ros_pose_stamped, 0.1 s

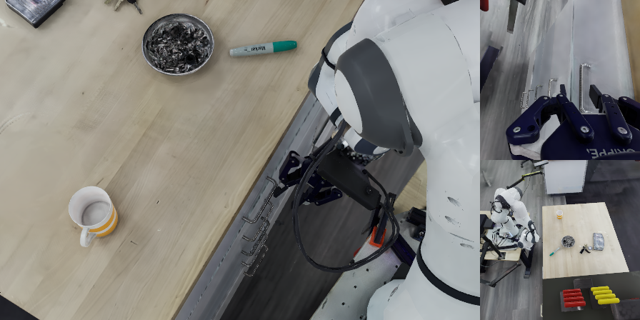R 311 -70 -87, 30 64 -71, 84 17 51, 44. Camera 157 287 1057, 23 -30 -93, -79 -61 0
pose: {position: {x: 0.3114, y: -0.0695, z: -0.0870}, orientation: {x: -0.522, y: -0.763, z: -0.376, w: 0.064}}
gripper: {position: 0.0435}

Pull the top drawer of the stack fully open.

pose: {position: {x: 0.3207, y: -0.0751, z: -0.0925}, orientation: {x: -0.531, y: -0.747, z: -0.399, w: 0.040}}
gripper: {position: 0.0445}
